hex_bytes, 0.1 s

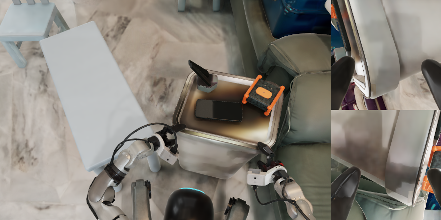R 281 869 299, -25 47 84, -13 -88 46, 73. L 4 873 379, 73 47 49, -39 88 -26, 73. Camera 1408, -4 88 48, 100 5 0

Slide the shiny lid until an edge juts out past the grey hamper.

7FC7D581B7E68028040007FC828818800800800000
